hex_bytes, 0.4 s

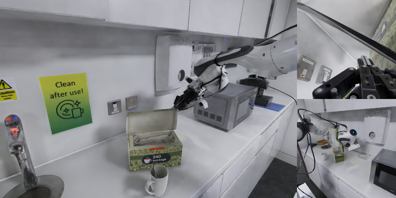R 133 338 811, -72 70 0, 19 19 -96, 0. Camera 552, 0 31 95, 100 0 0

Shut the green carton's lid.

7BE7FB83880F7FF7FEFFF
